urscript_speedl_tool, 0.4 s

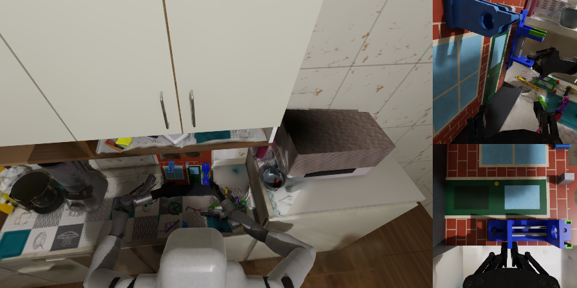R -12 1088 620, -53 0 85, 0 -100 0, 6. L -196 1094 589, 87 17 46, 49 -27 -83, 72. Camera 1231, 2 77 63, 100 -2 0

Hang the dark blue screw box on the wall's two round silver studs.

speedl(in_tool([0.000, -0.008, -0.001, 0.00, 0.00, 0.00]), a=5) # right
rq_move(255) # right
speedl(in_tool([0.000, 0.000, 0.000, 0.00, 0.00, 0.00]), a=5) # left
rq_move(0) # left
